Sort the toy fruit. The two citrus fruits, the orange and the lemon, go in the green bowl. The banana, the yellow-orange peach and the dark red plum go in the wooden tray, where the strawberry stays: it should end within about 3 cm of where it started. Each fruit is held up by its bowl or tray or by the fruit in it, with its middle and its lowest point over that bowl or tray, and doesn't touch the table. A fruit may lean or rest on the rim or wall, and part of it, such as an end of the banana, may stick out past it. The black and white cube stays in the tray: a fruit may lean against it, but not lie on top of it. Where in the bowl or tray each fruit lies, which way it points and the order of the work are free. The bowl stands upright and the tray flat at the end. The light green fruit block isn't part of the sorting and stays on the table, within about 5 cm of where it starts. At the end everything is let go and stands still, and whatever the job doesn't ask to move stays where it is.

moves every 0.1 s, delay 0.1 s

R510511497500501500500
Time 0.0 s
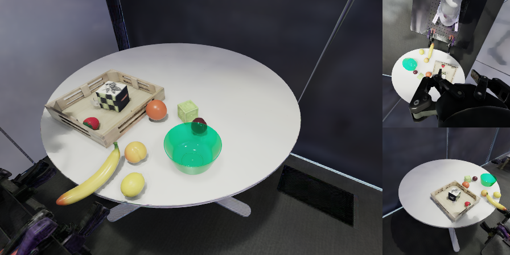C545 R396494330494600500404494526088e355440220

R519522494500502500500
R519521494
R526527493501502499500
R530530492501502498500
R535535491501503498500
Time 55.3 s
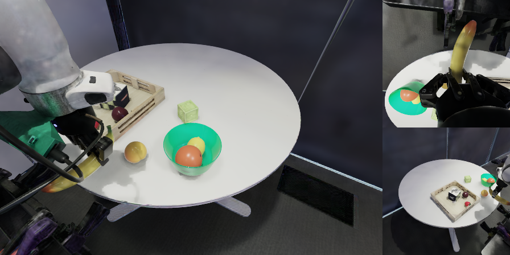C545 R442596321500600501412500547036e396435283

hold
hold
R502501501
R502501501
R502501501
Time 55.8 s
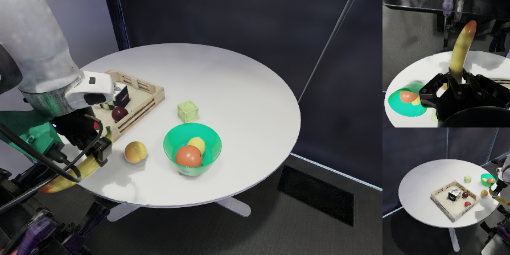C545 R441596321500600500412500548036e396435283

R502501501
R502501501
R502501501
hold
hold
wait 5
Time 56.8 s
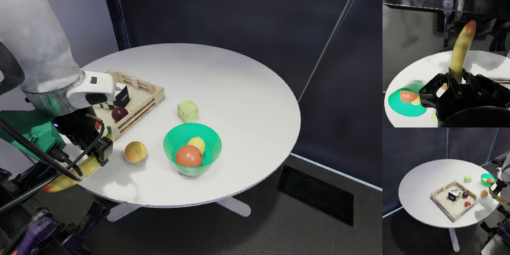C545 R442596321500600500412500548036e396435283

hold
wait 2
R500485500
R500470500
R495458516
R489449532
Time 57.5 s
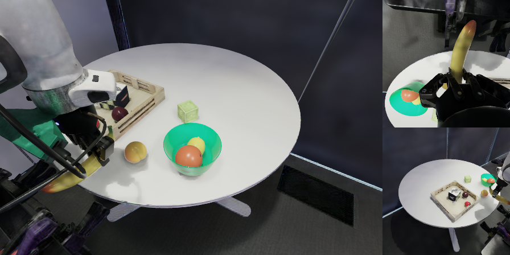C545 R443594321500600498412500547036e395435282

R483457545502500500490
R481469549
R480482549
R485492534
R486496534
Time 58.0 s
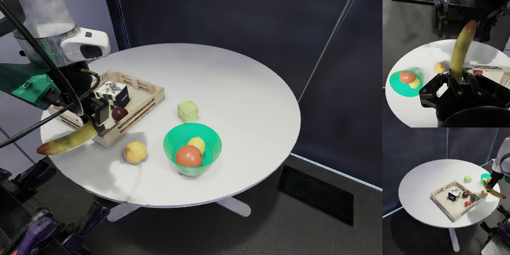C545 R439582336500600500411500547036e389432276

R487499537499500500490
R486501544
R488502536
R488503538
R488503540
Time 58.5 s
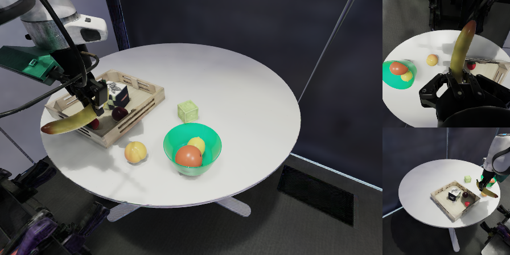C545 R435581349500600500411500546036e389433281

R487503546
R489502536
R488503538
R487503540
R486503546
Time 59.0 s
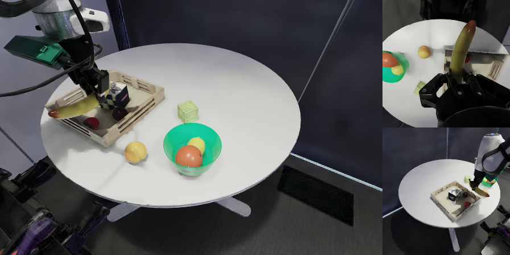C545 R432581362500600500411500546036e390436288

R488503537
R487503539499499500490
R487504541
R485503547
R487503537
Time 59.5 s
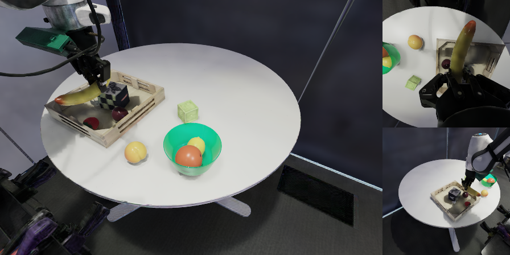C545 R429581376501600500411500545036e390439295

R487504539
R487505541
R485505547
R487505537
R486507539
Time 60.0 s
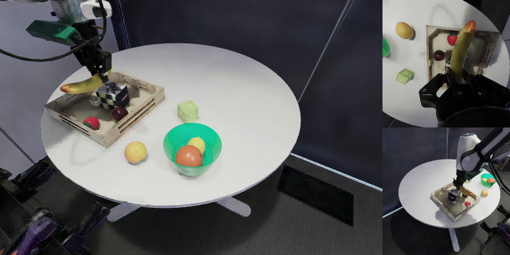C545 R425582390501600500411501545035e391444303

R486508541
R485508547
R487506538
R486510539
R486514541500500501490
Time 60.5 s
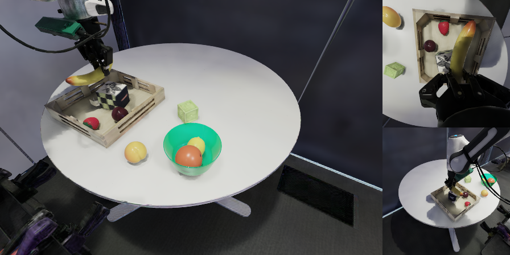C545 R422584403501600500411501545035e391450311

R484516546
R485528541
R487538533
R489543525
R492533518
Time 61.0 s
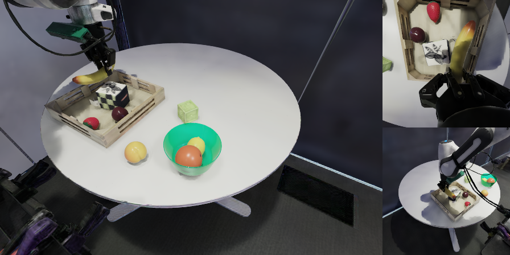C545 R419592414500600500410500544035e392460319

R493528515
R494522514
R494520512
R493518511
R493516510
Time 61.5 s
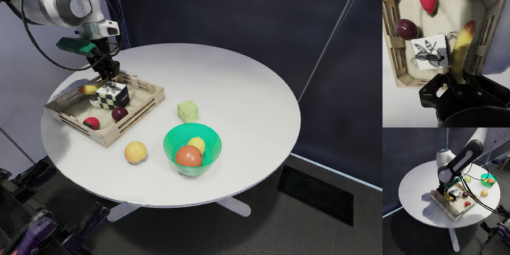C545 R419603416499600498410500545035e393468325

R493513510
R493511510
R493510510
R493509509
R492509509
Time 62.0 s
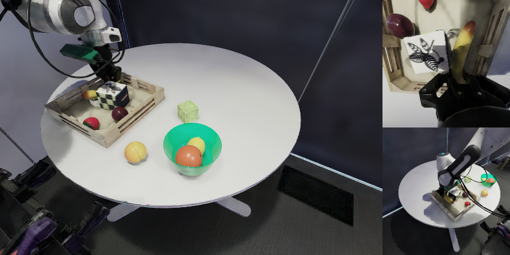C545 R419608416499600498410500545035e394471326

R492507509
R492504509
R493502509
R493500509
R493500509
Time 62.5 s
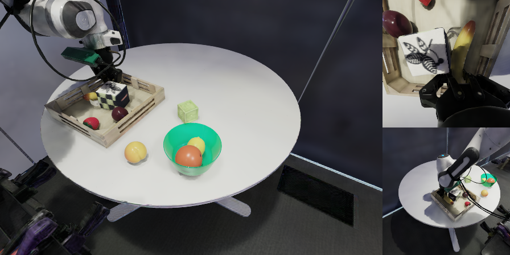C545 R419610417499600498410500545035e394472327

R493500507
R495500504
R498501502
hold
hold
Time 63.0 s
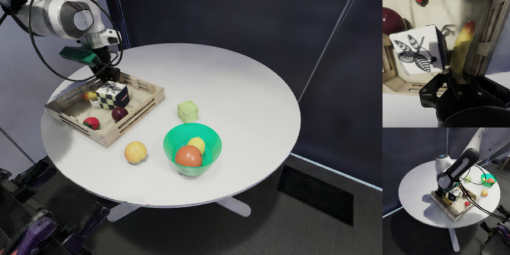C545 R417610419500600500411500545035e393473328

hold
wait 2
R501499499500499500518
R501499499500499500518
R501499499500499500518
R501499499500499500512
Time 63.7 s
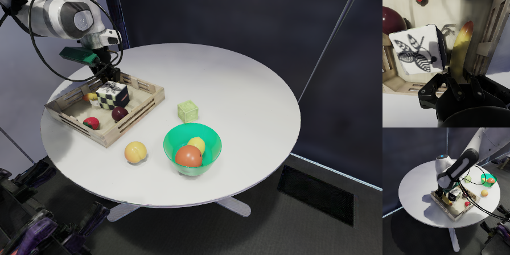C545 R417610419500600500411500545046e393472328

R501483499
R500468499
R501446494499501500500
R502429486499502500500
R507436469498503501500
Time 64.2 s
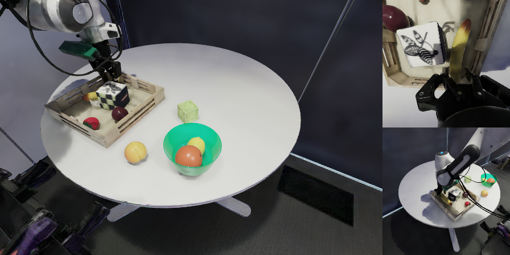C545 R418603421501600502411500545054e393469326

R511451452497504501500
R514468440496504501500
R508482446496503502500
R508489446497502502500
R508491447498502502500
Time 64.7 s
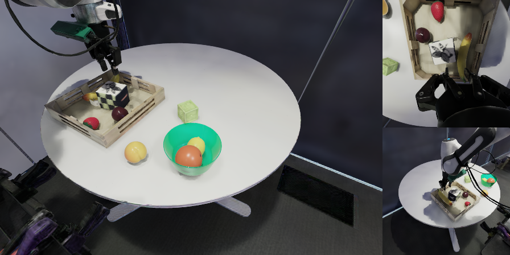C545 R425589411501600501413501549054e393457317

R511492445
R508492453500501501500
R508491453501502501500
R509491451
R510492447501502502500
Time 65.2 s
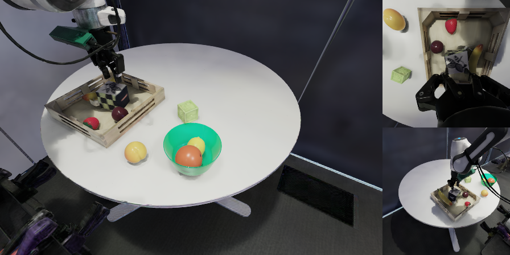C545 R431588397501600499414502552054e395451311

R507492455
R508492454501502502500
R509492453501503501500
R511492449501503501500
R507493457
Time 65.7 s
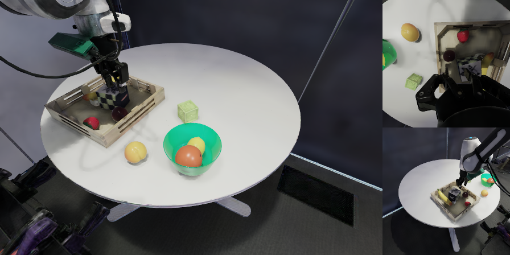C545 R438588383501600499416502555054e396446304

R508492456501502502500
R508492455501502502500
R511493451502503502500
R507493458
R508493456
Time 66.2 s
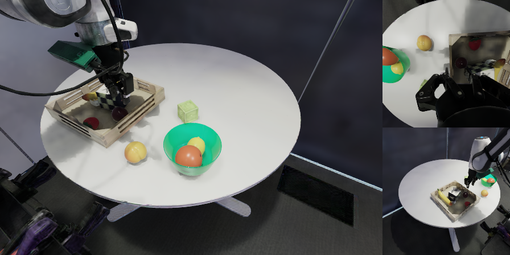C545 R445588369501600499418502558054e397443298

R508492455501502501500
R510493452501503501500
R507493459
R508493458
R508493457502502501500
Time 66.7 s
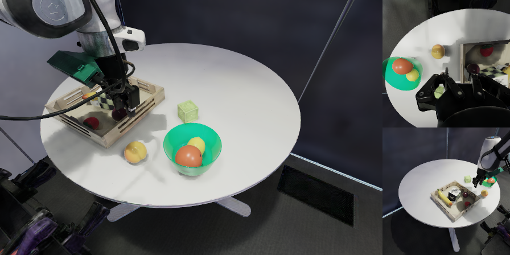C545 R452588355501600498420502560054e399440293

R509494456502503501500
R507494460502502501500
R503501469
R499506477
R496510483
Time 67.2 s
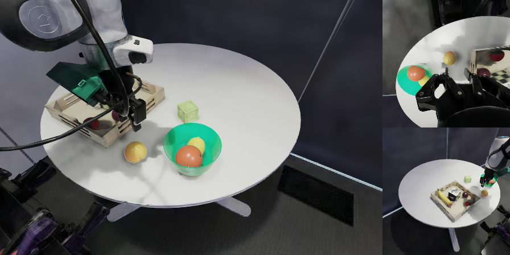C545 R458588342501600498422502563054e400439289

R496511486
R497512488
R498512490
R498511491
R498511491
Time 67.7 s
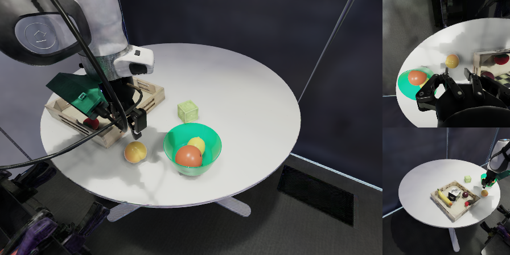C545 R458592339501600499422501562054e401439289

R498511491
R498509492
R497506493
R496504495
R495502496
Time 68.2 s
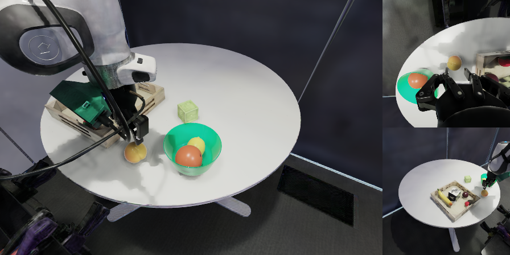C545 R459594337501600499422501562054e403441290

R495502497
R495501497
R496501497
R497500497
R498500498
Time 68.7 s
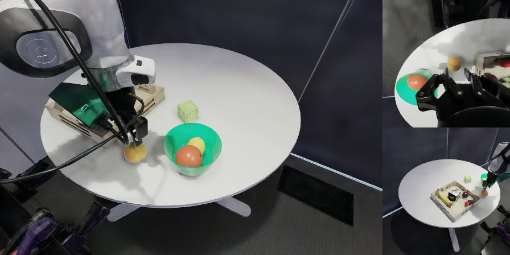C545 R458595337500600499422500562054e403441290

hold
hold
R500498501
R500498501
R500498500
R500498500
R500498500
R500498500
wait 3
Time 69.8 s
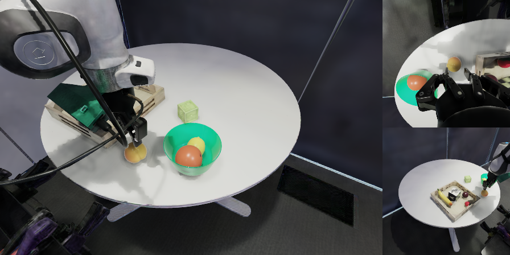C545 R458595337500600500422500562054e403441290

hold
hold
R499513500500501500535
R498524500500501500535
R499532501500500500532
R501530502499500500522
